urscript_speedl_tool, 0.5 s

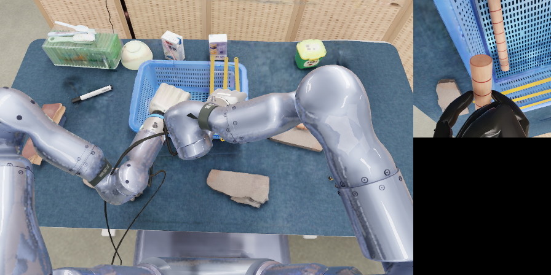R 17 651 376, -45 89 -6, 28 20 94, 32, tips -29 96 112, -50 122 134, -46 76 90, -56 72 72, -63 75 50. L -85 667 403, 34 94 2, 32 -14 94, 22, tips 21 96 110, 46 116 134, 39 78 83, 46 78 64, 56 80 46. Camera 826, -1 89 46, 100 2 0

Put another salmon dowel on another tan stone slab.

speedl(in_tool([-0.009, 0.000, 0.023, 0.00, -0.01, 0.01]), a=5) # right
rq_move(244) # right
set_thumb([0.003, 0.003, -0.005]) # right
set_index([0.001, -0.010, -0.003]) # right
set_middle([0.000, 0.000, 0.000]) # right
set_ring([0.000, 0.000, 0.000]) # right
set_little([0.000, 0.000, 0.000]) # right
speedl(in_tool([0.001, 0.000, 0.001, 0.00, 0.00, 0.00]), a=5) # left
rq_move(245) # left
set_thumb([0.000, 0.000, 0.000]) # left
set_index([0.000, 0.000, 0.000]) # left
set_middle([0.000, 0.000, 0.000]) # left
set_ring([0.000, 0.000, 0.000]) # left
set_little([0.000, 0.000, 0.000]) # left
